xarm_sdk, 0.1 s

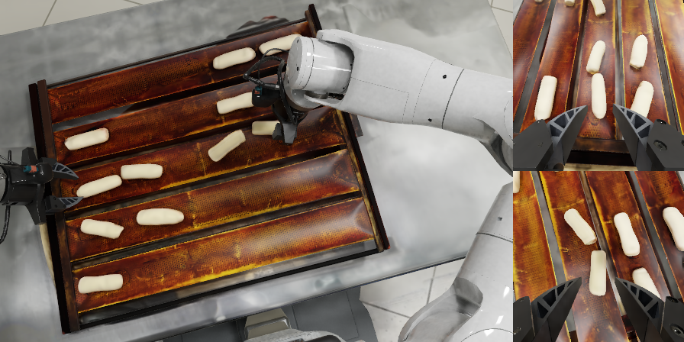R 446 -129 109, 7 23 -97, 96 -28 0, 52. L 416 316 84, 3 -50 -87, -100 -5 0, 51. Camera 153 -6 940, 24 -6 -97, -24 -97 0
right.set_servo_cartesian([445.6, -129.2, 108.6, 179.8, -13.9, 73.7])
right.set_gripper_position(492)
left.set_servo_cartesian([416.2, 316.3, 83.7, 179.9, -30.0, -86.9])
left.set_gripper_position(482)

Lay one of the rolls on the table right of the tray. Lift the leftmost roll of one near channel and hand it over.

right.set_servo_cartesian([446.8, -127.0, 103.0, 179.8, -14.0, 73.7])
right.set_gripper_position(478)
left.set_servo_cartesian([417.3, 315.1, 77.9, 180.0, -30.0, -86.0])
left.set_gripper_position(474)
